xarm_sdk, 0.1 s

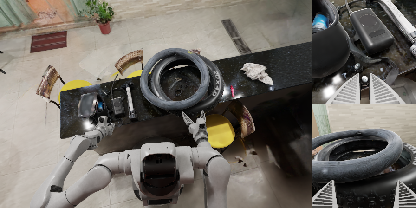R 349 -251 147, 92 2 -39, 2 -100 0, 118. L 345 313 26, 56 -10 -82, -18 -98 0, 19. Camera -130 14 1231, 46 -2 -89, -6 -100 -1
right.set_servo_cartesian([349.4, -251.2, 147.3, -179.6, -67.0, 0.8])
right.set_gripper_position(839)
left.set_servo_cartesian([344.8, 313.3, 25.8, 179.9, -34.8, -10.1])
left.set_gripper_position(132)

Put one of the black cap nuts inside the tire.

left.set_servo_cartesian([356.2, 291.2, 45.6, 179.2, -38.0, -10.2])
left.set_gripper_position(111)
